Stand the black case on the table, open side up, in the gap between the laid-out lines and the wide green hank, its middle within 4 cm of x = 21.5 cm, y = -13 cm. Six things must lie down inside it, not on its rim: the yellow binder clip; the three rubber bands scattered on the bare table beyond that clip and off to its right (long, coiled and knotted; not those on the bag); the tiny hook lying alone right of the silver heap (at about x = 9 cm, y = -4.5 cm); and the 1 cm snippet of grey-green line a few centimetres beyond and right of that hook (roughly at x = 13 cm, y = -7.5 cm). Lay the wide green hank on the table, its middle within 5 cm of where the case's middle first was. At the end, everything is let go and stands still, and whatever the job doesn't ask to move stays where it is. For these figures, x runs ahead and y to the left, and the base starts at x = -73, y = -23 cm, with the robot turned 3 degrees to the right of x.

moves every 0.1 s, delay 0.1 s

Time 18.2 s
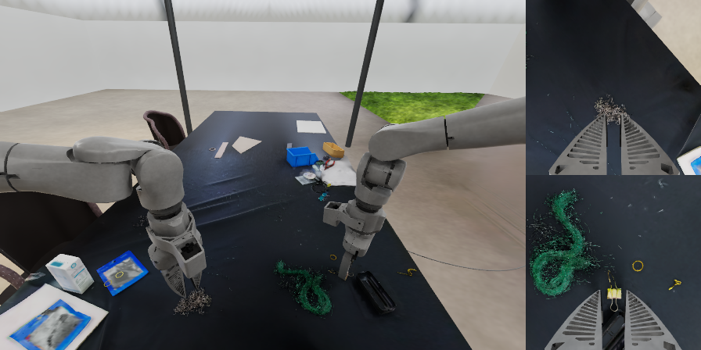C530 R563643349499600500562501578039e613522303 L456627325500600500427500431022e387511285 E500530

R498505503
R498502501
R500502499
R500501499500500500479
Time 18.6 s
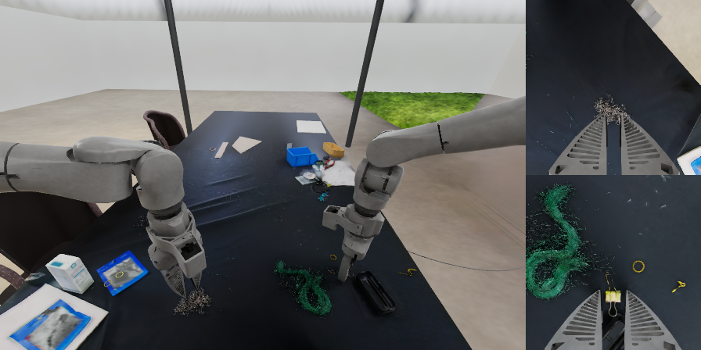C530 R563646349499600500562500578039e612522304 L456627325500600500427500431022e387511285 E500530

R500501499500500500479
R500501498500500500493
R500501498500500500494e499496501
R500501499500500500494e498496501
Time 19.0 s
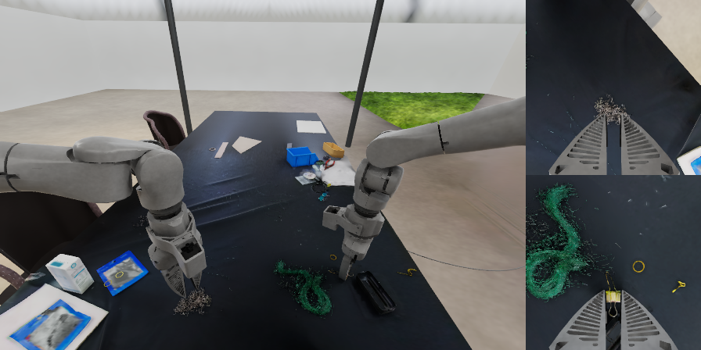C530 R563646349499600500562500578024e612521304 L456627325500600500427500431022e387511285 E500530

R500500499500500499494
R500500499500500500504
hold
hold
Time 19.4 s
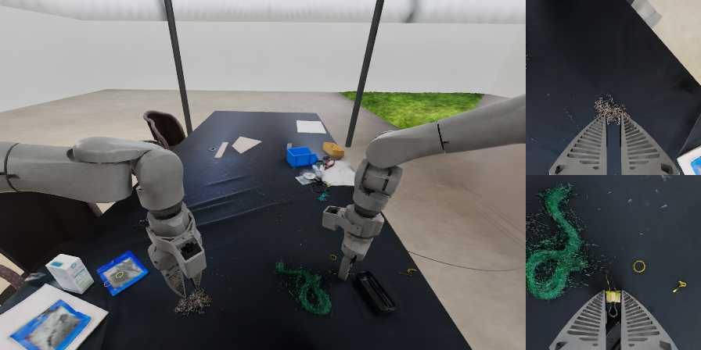C530 R563646349499600500563500578024e612520304 L456627325500600500427500431022e387511285 E500530

R501494500
R501488500
R503478499500491499500
R503471497499483500500
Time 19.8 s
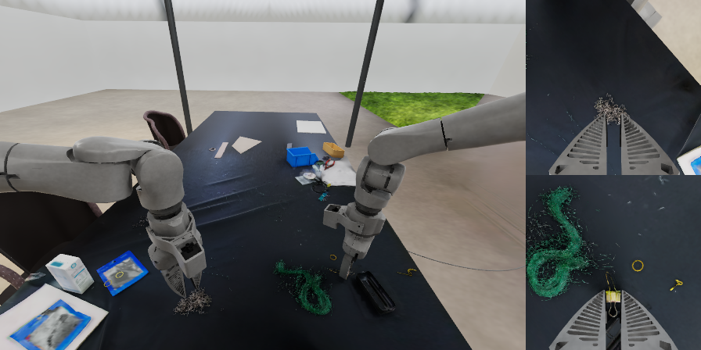C530 R563643349499600500560500580024e612519303 L456627325500600500427500431022e387511285 E500530

R507478497500471500500
R510488496501462500500e509478485
R505493494500455501500e510477483
R503492496501452501500
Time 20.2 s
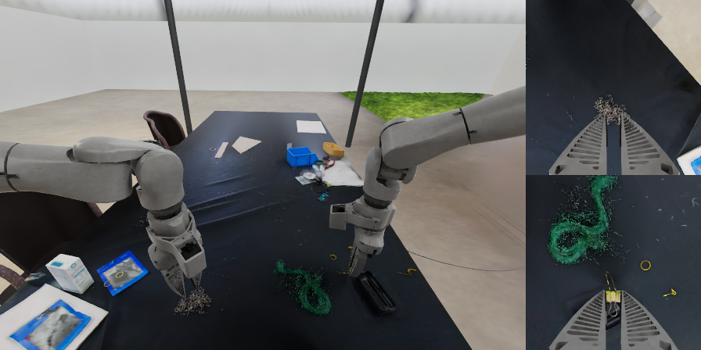C530 R567637346501600499521501598024e615512298 L456627325500600500427500431022e387511285 E500530

R504493495501452501500
R502493496501454502500
R503494498501455501500
R505495497500456501500e510506486
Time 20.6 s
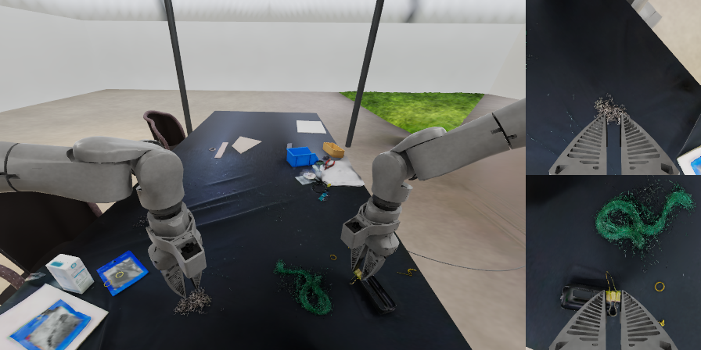C530 R570637343501600500454501589024e619505292 L456627325500600500427500431022e387511285 E500530

R506496496500455501500e511513487
R505499494500456502500
R507500492499456501500
R508499493499456500500e502509499
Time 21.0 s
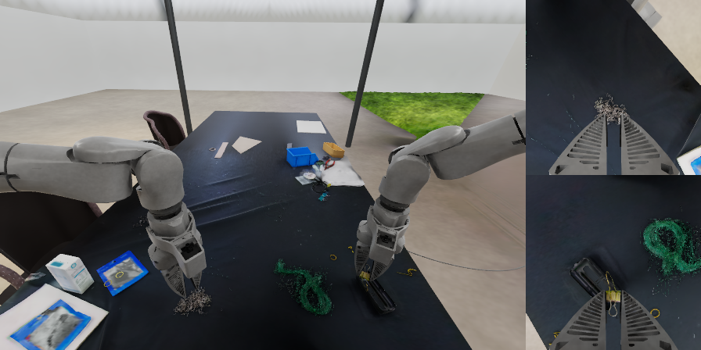C530 R573636341500600500409500541024e622507288 L456627325500600500427500431022e387511285 E500530

R509499493500459499500e503513500
R506501491499462501500
R503502494499473501500
R503505496499484500500
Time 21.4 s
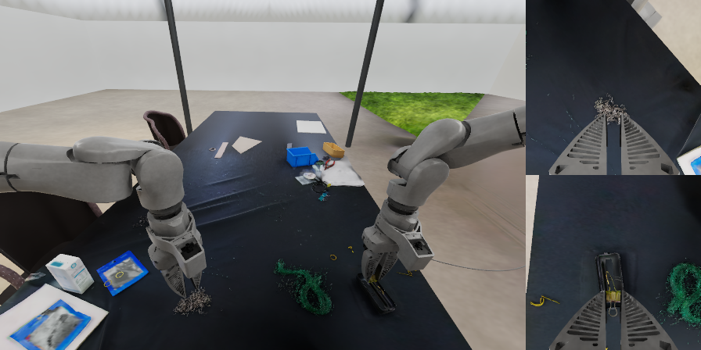C530 R577636339500600500401500485024e622509288 L456627325500600500427500431022e387511285 E500530

R500505500500493500500
R499505501
R498503503e501508500
R498502505e501507500
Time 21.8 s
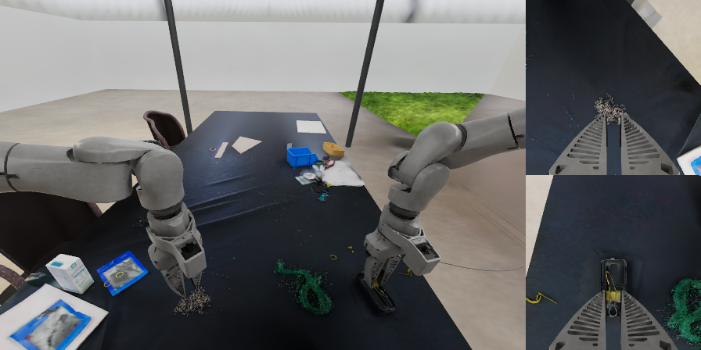C530 R578638337501600499403500475024e622511289 L456627325500600500427500431022e387511285 E500530

R500503502500500500514
R500501503501500500510
R499499503501499500506
R499499504
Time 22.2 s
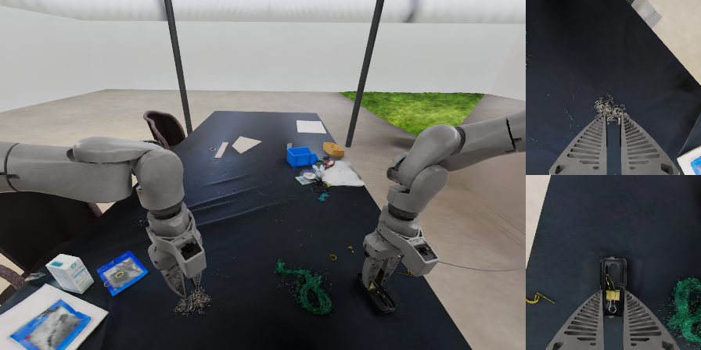C530 R578639337501600499403500475033e622512289 L456627325500600500427500431022e387511285 E500530

R499498504
R498498504
R499499503
R499499502
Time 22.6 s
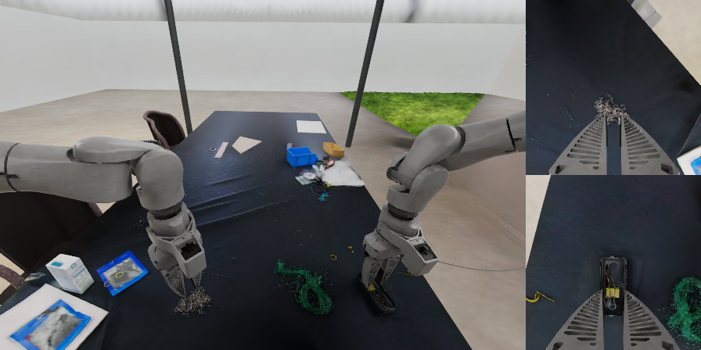C530 R578639338501600500403500475033e622512289 L456627325500600500427500431022e387511285 E500530

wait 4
R501493502500502501500
R503487502500504501500
R513489502499516500500
R523493503499527500500
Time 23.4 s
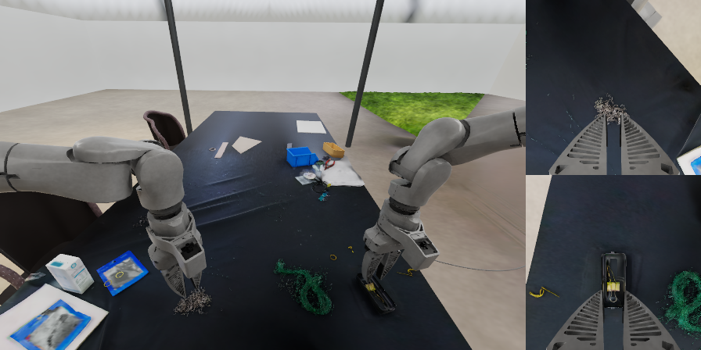C530 R578635339500600500402500480033e623512287 L456627325500600500427500431022e387511285 E500530

R532496510501538500500e513514475
R538499513501545500500e514521472
R540502511500549501500
R540502510500549501500
